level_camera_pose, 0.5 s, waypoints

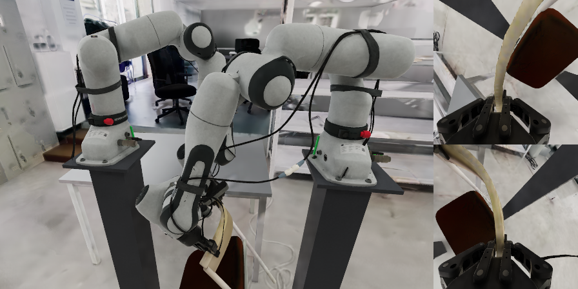R -8 700 600, 61 79 9, 67 -45 -59, 17. L 10 692 863, 37 90 25, -78 44 -44, 18. Camera 1476, 0 42 91, 100 0 0
R498675400561579509567455441017 L503673466537590525422544456018

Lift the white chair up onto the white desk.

R496679403561579508567454441000 L504678470536589527423545455000
